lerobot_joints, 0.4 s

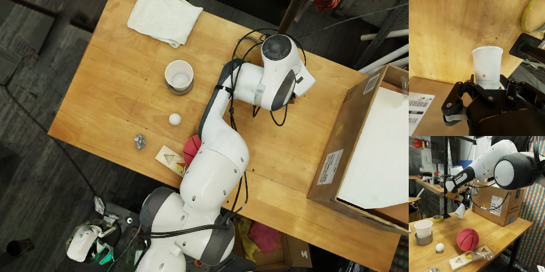R joints 3 45 -13 -70 -9 122 70, 774 -138 97, 9 -29 -95, 95 30 -1, 72. Camera 368 -11 1361, 12 5 -99, 39 -92 0
{"j1.pos": 2.7, "j2.pos": 45.0, "j3.pos": -12.6, "j4.pos": -69.9, "j5.pos": -9.4, "j6.pos": 121.6, "j7.pos": 70.5, "grip.pos": 87}

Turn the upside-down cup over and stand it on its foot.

{"j1.pos": 2.6, "j2.pos": 45.7, "j3.pos": -13.1, "j4.pos": -69.5, "j5.pos": -9.1, "j6.pos": 122.1, "j7.pos": 70.2, "grip.pos": 87}
